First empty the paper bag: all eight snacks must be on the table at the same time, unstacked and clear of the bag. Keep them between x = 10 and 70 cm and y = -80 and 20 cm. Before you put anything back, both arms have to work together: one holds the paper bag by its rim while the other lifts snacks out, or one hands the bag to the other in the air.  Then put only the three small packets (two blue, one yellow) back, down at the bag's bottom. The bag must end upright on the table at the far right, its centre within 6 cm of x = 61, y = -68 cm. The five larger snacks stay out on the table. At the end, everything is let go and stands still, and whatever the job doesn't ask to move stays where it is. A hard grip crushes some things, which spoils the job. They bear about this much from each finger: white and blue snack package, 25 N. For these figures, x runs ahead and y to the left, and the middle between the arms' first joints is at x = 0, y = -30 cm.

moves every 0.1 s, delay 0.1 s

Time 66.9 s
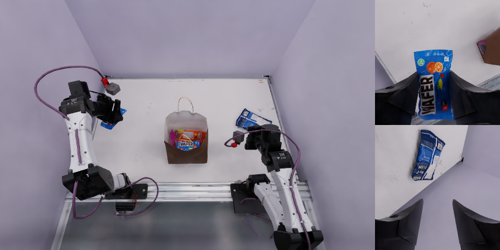C560 R584692353500565576499424565055 L420677366534575556589494454051

L468533509502489501500
L475527508502491502500
L475527508503490502500
L475531509503489502500
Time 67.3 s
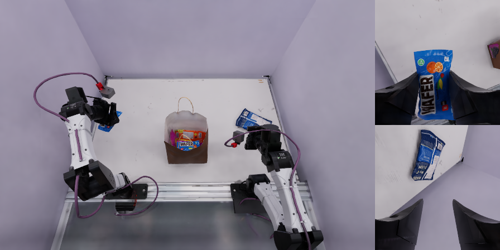C560 R584692353500565576499424565055 L412685368529575559592494462051

L471540508501486502500
L475530506501487502500
L476531508502487503500
L475535508502486503500
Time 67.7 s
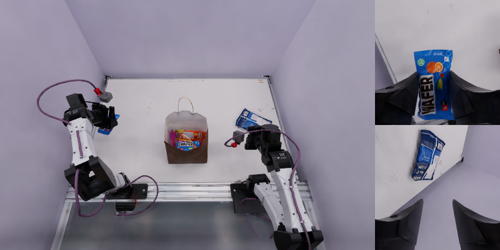C560 R584692353500565576499424565055 L407694369524575562595495469051

L473545507500483502500
L476537505499485502500
L476536507500485502500
L475538507501485503500
